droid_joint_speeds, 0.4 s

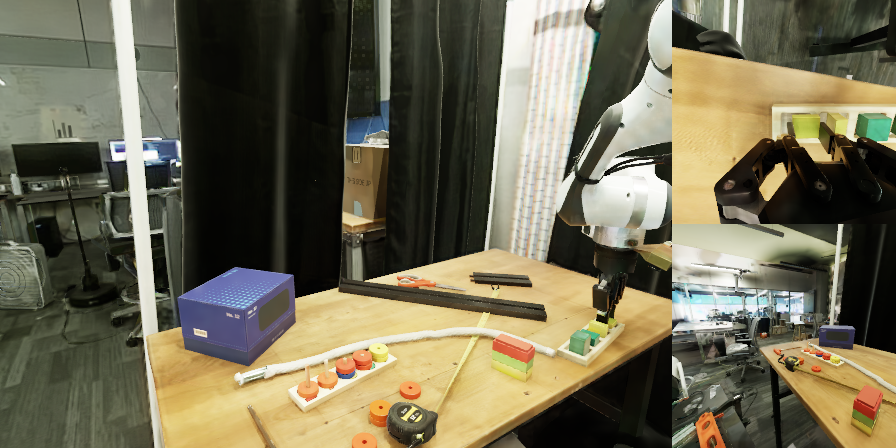R joints -33 19 -25 -124 14 139 -64, 297 -469 34, -1 2 -100, 7 100 2, 32. Camera 129 478 448, 72 -66 -24, -68 -73 -3

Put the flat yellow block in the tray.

[0.00, 0.00, 0.00, 0.00, 0.00, 0.00, 0.00, 1.00]
